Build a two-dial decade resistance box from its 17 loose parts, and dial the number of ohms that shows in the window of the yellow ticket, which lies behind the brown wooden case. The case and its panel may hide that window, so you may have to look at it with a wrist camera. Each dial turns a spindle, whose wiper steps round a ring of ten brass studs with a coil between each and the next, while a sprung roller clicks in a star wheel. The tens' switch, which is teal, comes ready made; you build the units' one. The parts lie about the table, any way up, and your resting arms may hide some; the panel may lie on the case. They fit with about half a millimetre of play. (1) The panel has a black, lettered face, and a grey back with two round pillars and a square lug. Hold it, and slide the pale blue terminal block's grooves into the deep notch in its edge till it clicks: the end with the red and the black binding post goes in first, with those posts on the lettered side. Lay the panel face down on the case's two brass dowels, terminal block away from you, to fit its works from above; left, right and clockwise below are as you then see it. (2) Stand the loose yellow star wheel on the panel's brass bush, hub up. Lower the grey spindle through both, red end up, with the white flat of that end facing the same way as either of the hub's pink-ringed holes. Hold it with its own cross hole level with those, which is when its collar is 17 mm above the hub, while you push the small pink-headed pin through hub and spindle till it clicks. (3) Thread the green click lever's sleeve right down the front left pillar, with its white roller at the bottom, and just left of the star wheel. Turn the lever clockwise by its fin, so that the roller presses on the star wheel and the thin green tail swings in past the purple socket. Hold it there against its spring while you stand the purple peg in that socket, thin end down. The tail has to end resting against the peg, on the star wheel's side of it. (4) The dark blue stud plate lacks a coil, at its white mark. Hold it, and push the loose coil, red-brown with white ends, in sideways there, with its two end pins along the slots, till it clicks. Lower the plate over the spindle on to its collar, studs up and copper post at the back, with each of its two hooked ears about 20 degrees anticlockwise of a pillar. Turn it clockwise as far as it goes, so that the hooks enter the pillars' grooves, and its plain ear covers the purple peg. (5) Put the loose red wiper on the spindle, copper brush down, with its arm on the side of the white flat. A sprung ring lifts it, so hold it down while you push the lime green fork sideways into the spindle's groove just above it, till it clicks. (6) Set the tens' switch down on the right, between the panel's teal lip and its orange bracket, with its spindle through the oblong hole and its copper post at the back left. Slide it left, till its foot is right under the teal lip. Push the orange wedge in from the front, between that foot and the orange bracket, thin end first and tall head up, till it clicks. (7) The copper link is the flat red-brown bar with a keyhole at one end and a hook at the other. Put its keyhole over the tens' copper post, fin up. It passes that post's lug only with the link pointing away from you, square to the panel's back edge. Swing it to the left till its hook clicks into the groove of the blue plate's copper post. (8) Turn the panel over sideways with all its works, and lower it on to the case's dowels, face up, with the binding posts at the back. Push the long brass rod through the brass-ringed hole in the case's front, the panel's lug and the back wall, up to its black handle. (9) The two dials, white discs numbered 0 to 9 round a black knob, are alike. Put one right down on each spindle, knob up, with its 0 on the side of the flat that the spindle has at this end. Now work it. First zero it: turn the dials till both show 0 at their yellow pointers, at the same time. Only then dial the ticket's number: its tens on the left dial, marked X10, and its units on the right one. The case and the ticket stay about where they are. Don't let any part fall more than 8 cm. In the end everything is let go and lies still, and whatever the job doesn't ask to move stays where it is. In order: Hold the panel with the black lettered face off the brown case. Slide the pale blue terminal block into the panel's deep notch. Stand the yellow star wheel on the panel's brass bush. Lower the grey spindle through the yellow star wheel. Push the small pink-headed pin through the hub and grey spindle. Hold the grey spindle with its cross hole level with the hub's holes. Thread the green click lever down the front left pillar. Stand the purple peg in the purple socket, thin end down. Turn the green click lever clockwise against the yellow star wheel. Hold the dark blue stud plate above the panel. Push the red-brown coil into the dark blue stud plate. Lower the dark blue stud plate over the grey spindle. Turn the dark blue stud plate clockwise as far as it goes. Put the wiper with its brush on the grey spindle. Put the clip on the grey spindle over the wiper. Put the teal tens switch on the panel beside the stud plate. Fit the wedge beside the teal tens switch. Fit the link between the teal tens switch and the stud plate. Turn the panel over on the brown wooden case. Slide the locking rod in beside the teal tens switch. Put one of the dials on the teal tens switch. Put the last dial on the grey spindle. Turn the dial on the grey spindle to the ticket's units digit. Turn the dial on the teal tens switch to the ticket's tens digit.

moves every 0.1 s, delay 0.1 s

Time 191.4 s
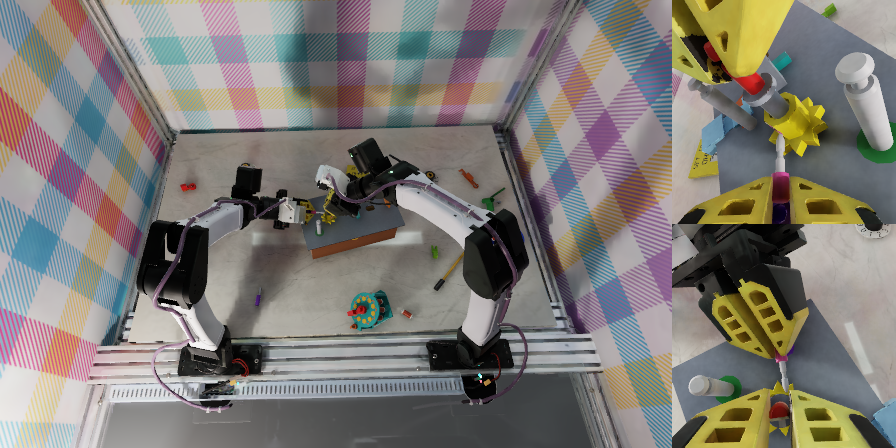C560 R493698379431571514521501598009 L485710380589542516492550414008

L499498494
L499498495
L499498494
L499498494
L499498495
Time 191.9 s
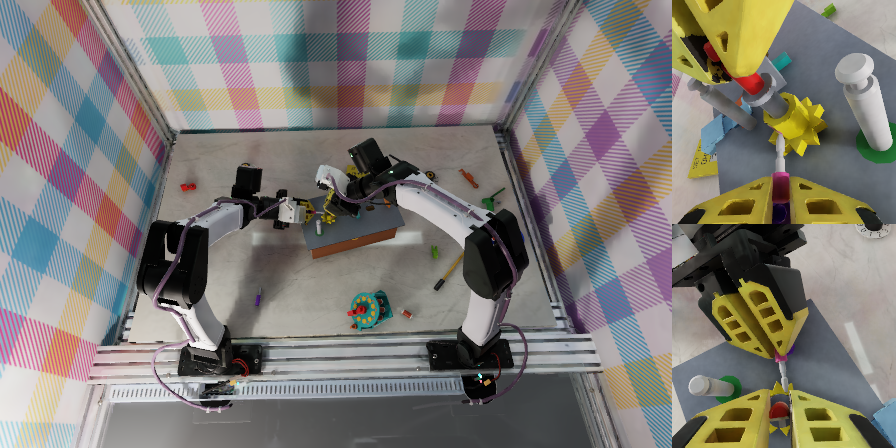C560 R493698379431571514521501598009 L485710380589542516492550414008

L499498495
L500497496
L500496498
L500497498
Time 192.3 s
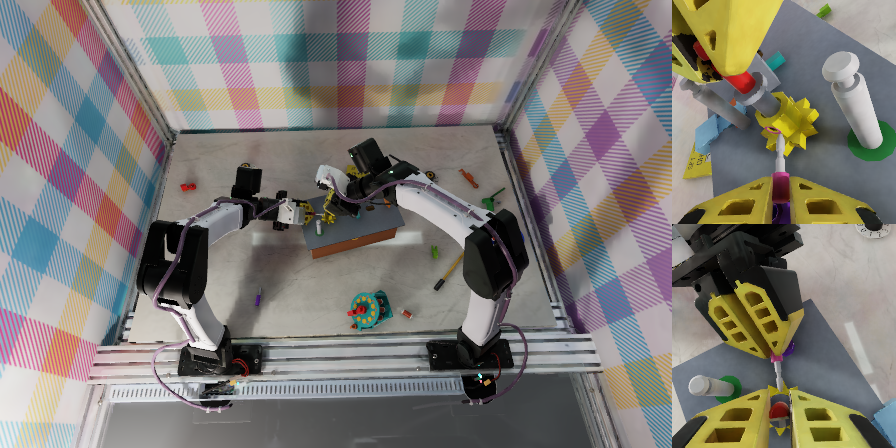C560 R493698379431571514521501598009 L485711379589543515491549413008

L500496499
L500496500
L500497501
L500497501
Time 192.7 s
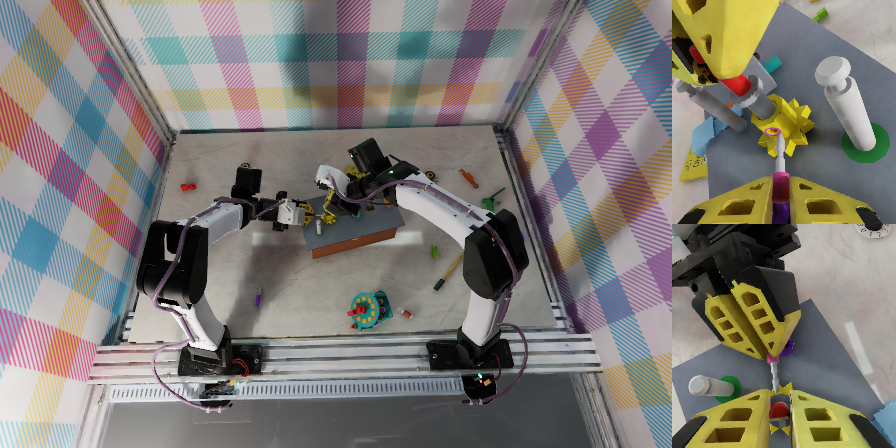C560 R493698379431571514521501598009 L485711378590542514490548413008

L500497501
L500497501
L500497501
L500498501
hold
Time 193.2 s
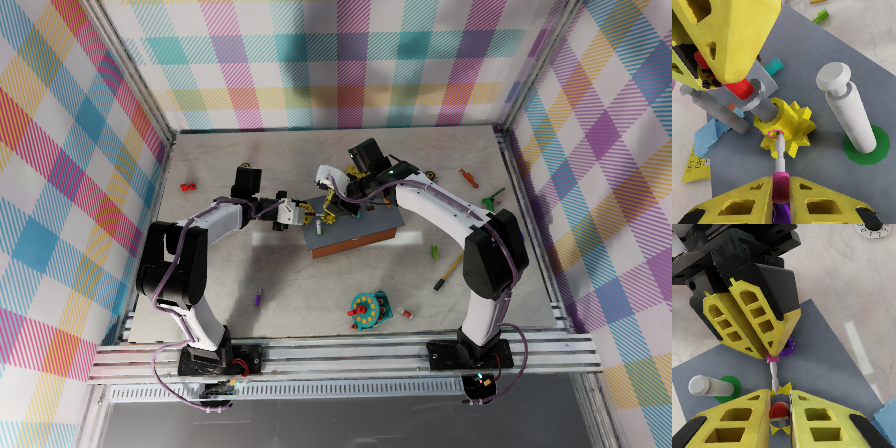C560 R493698379431571514521501598009 L485710378590542514490549413008

hold
hold
hold
L501500502
L502500502
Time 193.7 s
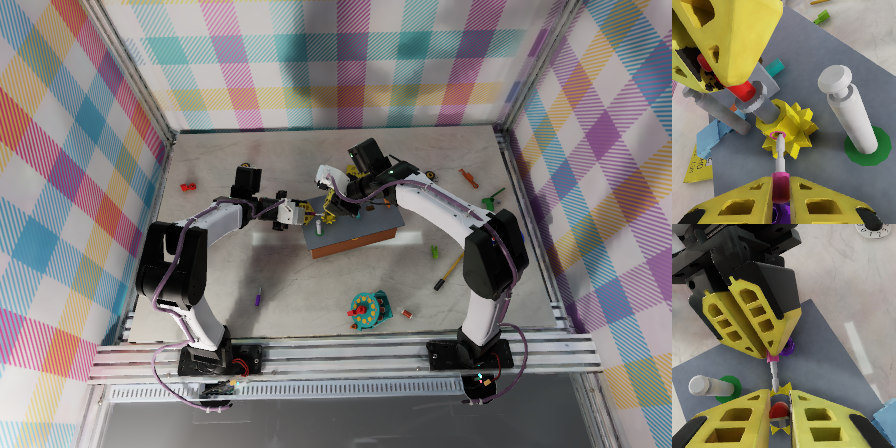C560 R493698379431571514521501598009 L485709378590542514490550414008

L502501502
L503501502
L503501502
L504502502
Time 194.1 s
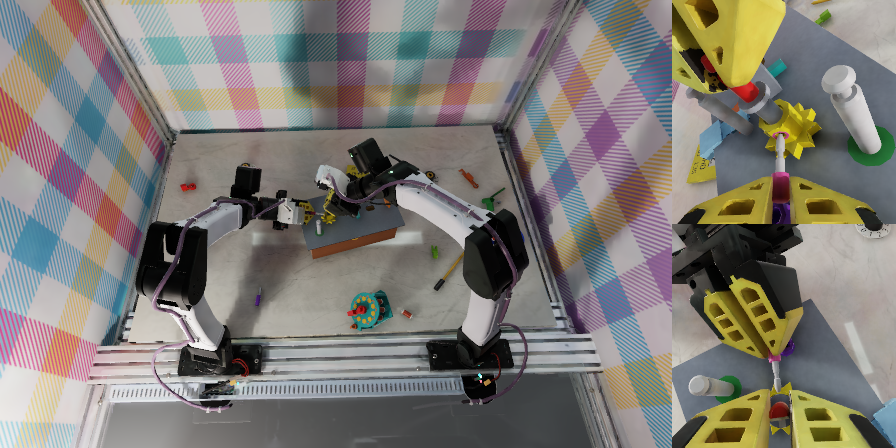C560 R493698379431571514521501598009 L485709378590541515491551414008

L504502503
L505502502
L506503501
L508503501
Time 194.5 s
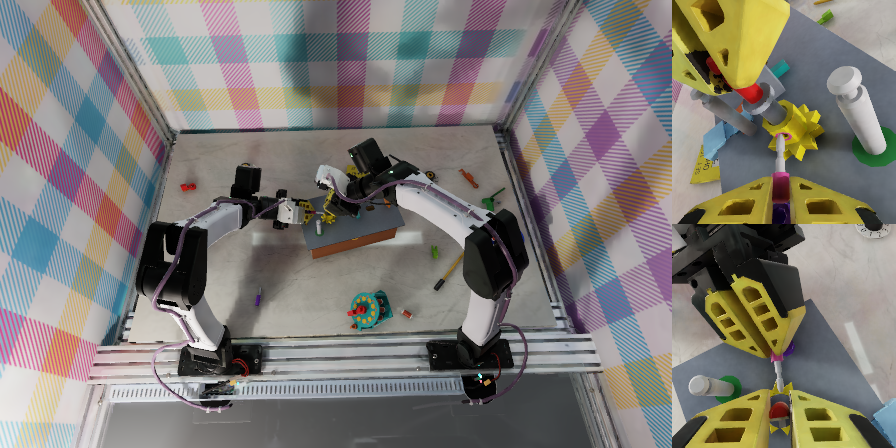C560 R493698379431571514521501598009 L485709379590541515491551415008

L507503501
L505504501
L504504502
L503504502
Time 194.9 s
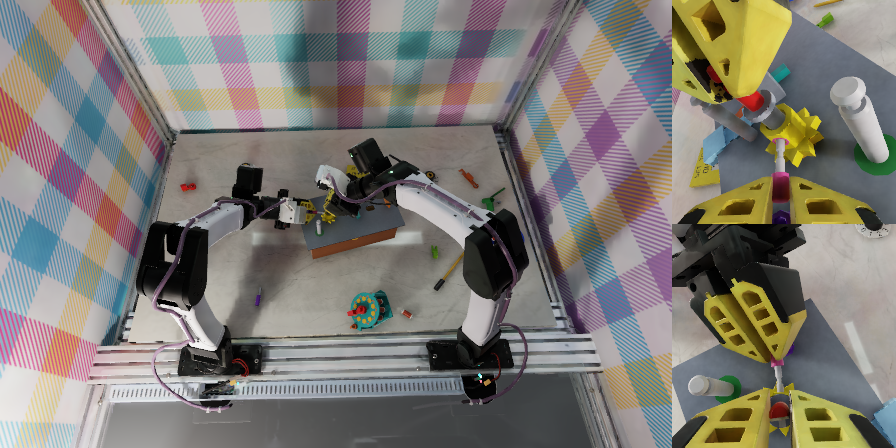C560 R493698379431571514521501598009 L486708379590541515491551415008

L503504501
L504505501
L503504501
L503504500
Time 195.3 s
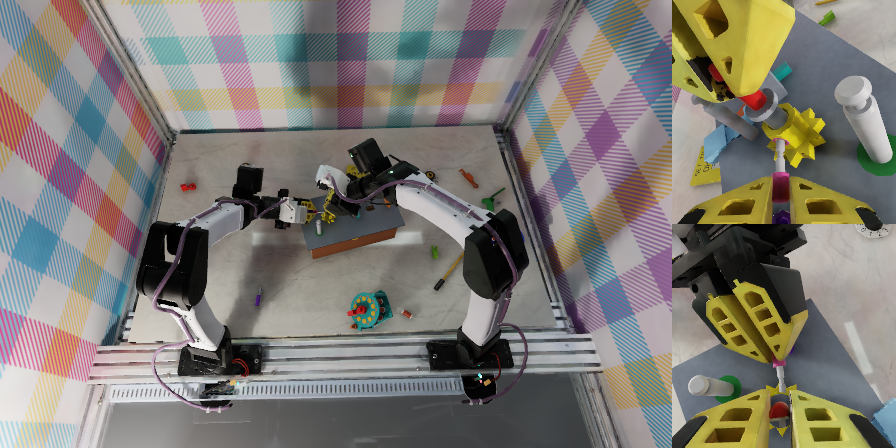C560 R493698379431571514521501598009 L486709379590541516491551414008

L502503499
L502503499
L501503499
L501503499
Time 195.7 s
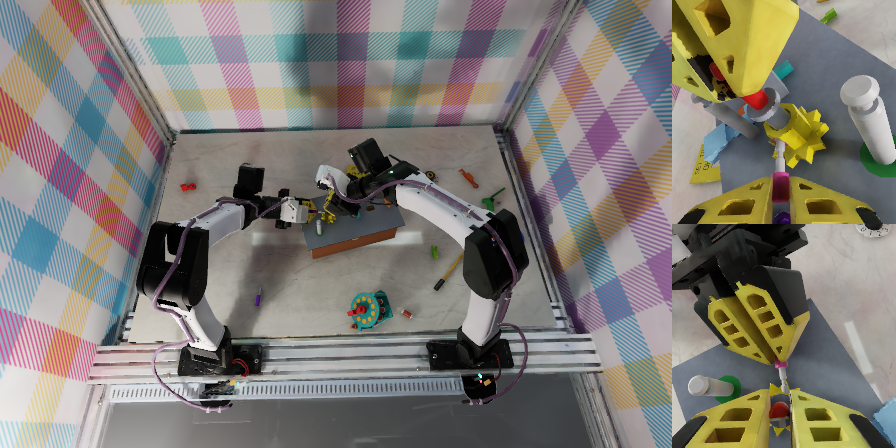C560 R493698379431571514521501598009 L487709379589542516492550414008

L501503499
L501503499
L501503499
L501503499
L501502499
L501502499
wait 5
L500500498
L499500498
L499500498
L499500497
L499500496
L499500496
L501500496
L502500496
L502500496
L502500496
L502500496
L502500496
L502500496
L502500496
L502500496
L501500496
L501500496
L502500496
L502500496
L501500496
L501500496
L500500496
L498500496
L498500496
L497500496
L497500496
L498500496
L499500495
L500500495
L502500495
L504500495
L503500495
L503500495
L503500495
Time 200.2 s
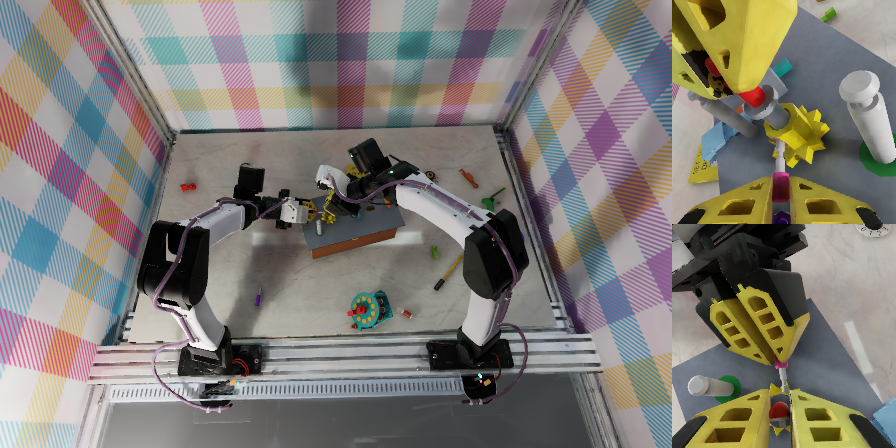C560 R493698379431571514521501598009 L487709379589542516492550414008

L503500495
L503500495
L503500495
L503500495
L503500495
L503500495
L503500495
L503500495
L503500495
L503500495
L501500495
L499500496
L498500496
L497500496
L497500496
L497500496
L497500496
L497500496
L497500496
L497500496
L497500497
L497500497
L498499497
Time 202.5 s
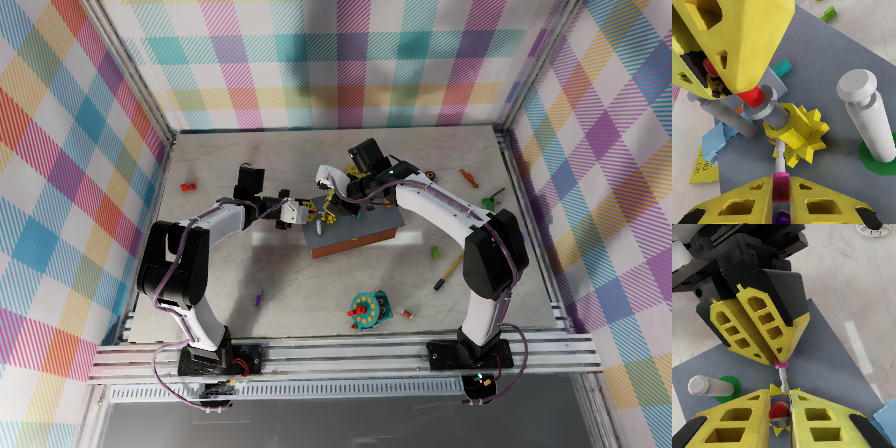C560 R493698379431571514521501598009 L487710379589542516491551415008

L498499497
L499499498
L498499503
L498499503
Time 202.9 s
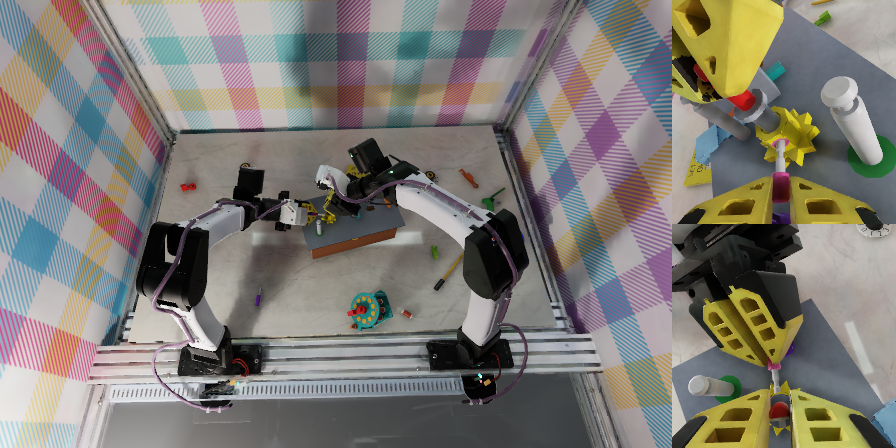C560 R493698379431571514521501598009 L486710378590542515491550414008

L499499503
L499499503
L499499503
L499499503
L499499502
L499499502
L499499502
L501499502
L503499502
L504499501
L505500501
L506500501
L507500500
L509500500
L510500500
L510500500
